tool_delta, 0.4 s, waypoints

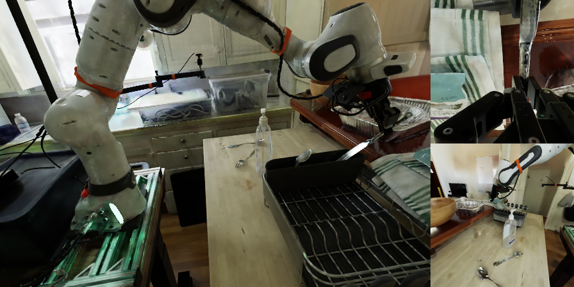R 457 279 555, 44 90 -4, 7 0 100, 10. Camera 514, -5 44 90, 99 10 0

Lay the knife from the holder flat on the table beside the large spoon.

R484526398498499483490
